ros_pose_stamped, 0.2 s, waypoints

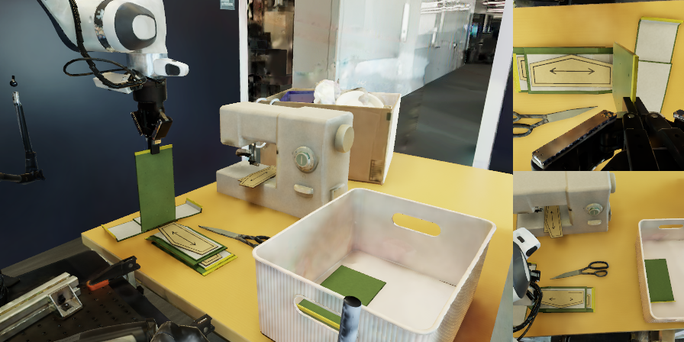R 477 256 237, -2 1 -100, -10 99 1, 4. Camera 73 -566 493, 63 70 -33, 75 -66 0
pose: {position: {x: 0.4770, y: 0.2558, z: 0.2368}, orientation: {x: 0.050, y: -0.999, z: -0.006, w: 0.008}}
gripper: {position: 0.0036}

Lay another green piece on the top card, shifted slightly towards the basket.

pose: {position: {x: 0.4882, y: 0.2577, z: 0.2335}, orientation: {x: 0.048, y: -0.999, z: 0.001, w: 0.001}}
gripper: {position: 0.0000}
